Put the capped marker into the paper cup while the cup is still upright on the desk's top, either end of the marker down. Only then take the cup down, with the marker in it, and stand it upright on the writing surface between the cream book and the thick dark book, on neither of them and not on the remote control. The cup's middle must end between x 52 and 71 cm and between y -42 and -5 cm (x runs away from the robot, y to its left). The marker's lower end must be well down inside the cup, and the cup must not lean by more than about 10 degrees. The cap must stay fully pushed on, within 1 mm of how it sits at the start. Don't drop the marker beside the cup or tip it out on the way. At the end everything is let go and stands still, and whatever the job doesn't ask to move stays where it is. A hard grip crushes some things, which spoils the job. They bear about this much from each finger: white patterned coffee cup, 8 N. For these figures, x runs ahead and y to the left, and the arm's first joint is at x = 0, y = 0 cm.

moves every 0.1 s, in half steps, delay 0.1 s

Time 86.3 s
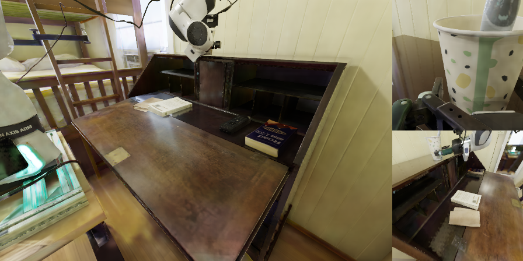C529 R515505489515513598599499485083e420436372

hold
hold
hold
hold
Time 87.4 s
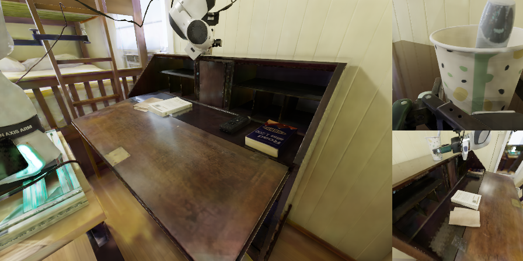C529 R516501490516512598599500484083e419435372

R486438490
R484448491
R484450491
R484448491
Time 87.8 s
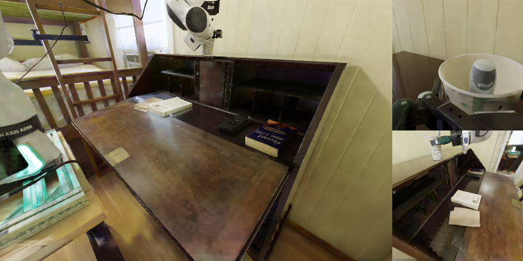C529 R516492490517511598599501483083e416432371

R485452492
R485454492
R485470492
R485484492
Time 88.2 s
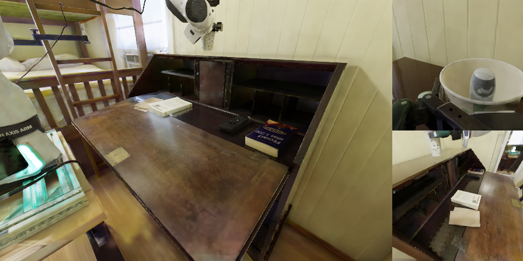C529 R516485490517511598599501483083e414431370

R485494494
R485498494
R487498494
R489498493
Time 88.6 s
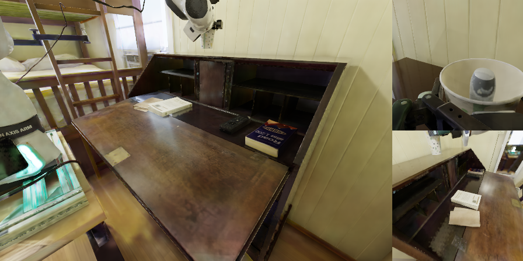C529 R515484490516512598599500484083e413430370

R489500493
R492502494
R494504496
R499504496
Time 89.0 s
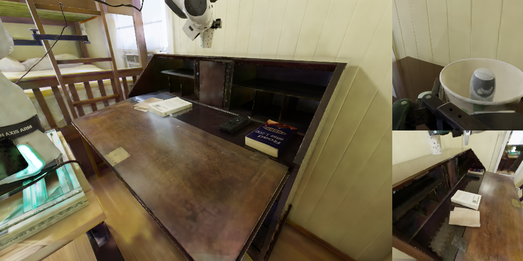C529 R514484490516513598599500484083e412429369

hold
hold
hold
hold
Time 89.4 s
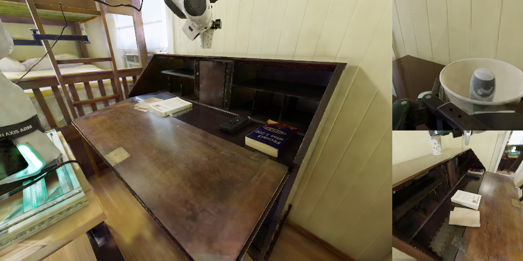C529 R514484489516513598599500484083e411429369

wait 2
R498498494
R496496487
R485496463
R475494443
R463492422
R456488407
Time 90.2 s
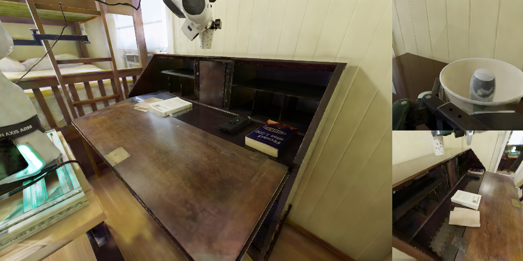C529 R513485485517514598599500483083e409427368

R456488405504496499500
R451488405506496498500
R449490403503496497500
R447492406503496497500
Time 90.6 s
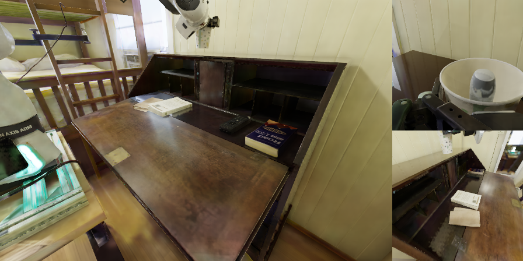C529 R509484472517514598599502483083e402423362

R447496404503496495500
R449500403503496495500
R451506405503496495500
R460526412504496494500
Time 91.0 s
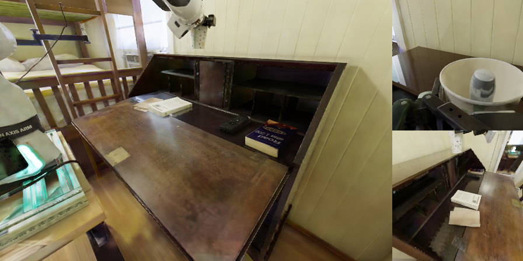C529 R504484458517514598598503483083e395419357

R470544422504496492500
R477560430504496492500
R488572445502496493500
R498580456504496492500
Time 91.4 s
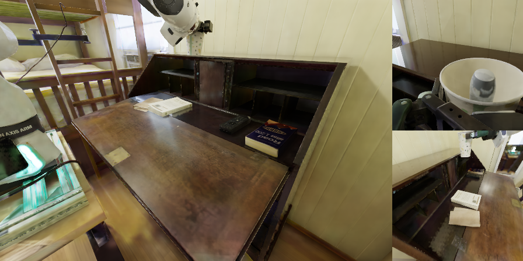C529 R500491446517514598598503483083e392418355

R508586466504496494500
R510564480504494494500
R517568482504496494500
R519570481504496492500
